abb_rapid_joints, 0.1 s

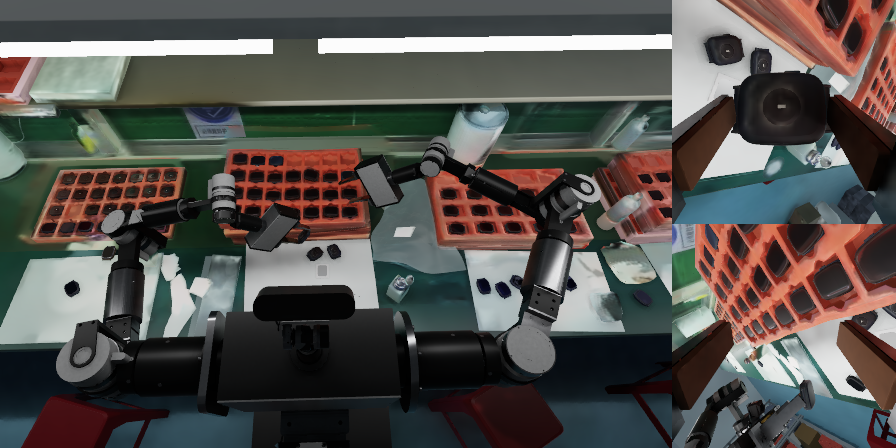R joints -2 62 10 -90 100 52 98, 532 -103 257, 20 71 -67, -55 -48 -68, 62. L joints 6 79 -18 -103 107 -72 60, 408 47 212, 23 -58 -78, 42 -66 62, 52. Camera -146 -42 1271, 49 -2 -87, -3 -100 1
T_ROB_R: MoveAbsJ [-2.4,61.7,9.6,-90.3,99.8,52.2,97.9], vmax, fine, tool0;
T_ROB_R: g_MoveTo 62.1;
T_ROB_L: MoveAbsJ [6.2,78.6,-18.4,-103.2,106.6,-71.8,59.5], vmax, fine, tool0;
T_ROB_L: g_MoveTo 51.8;

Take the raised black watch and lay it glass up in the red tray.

T_ROB_R: MoveAbsJ [-8.1,55.0,11.3,-99.9,101.8,40.4,107.9], vmax, fine, tool0;
T_ROB_R: g_MoveTo 60.5;
T_ROB_L: MoveAbsJ [7.9,78.8,-23.6,-102.7,106.5,-69.3,46.3], vmax, fine, tool0;
T_ROB_L: g_MoveTo 41.0;
